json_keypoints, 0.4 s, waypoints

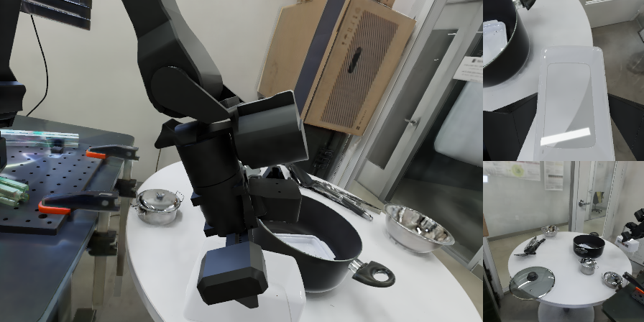R 347 -237 144, 48 -21 -85, -39 -92 1, 77. Camera 172 -444 391, 46 81 -36, 88 -38 27
{"arm": {"points": [289.5, -211.3, 246.3, 366.3, -192.4, 144.0, 328.5, -281.2, 144.7]}}

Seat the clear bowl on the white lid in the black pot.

{"arm": {"points": [418.8, -184.7, 300.7, 491.8, -159.5, 198.3, 466.3, -246.5, 198.9]}}
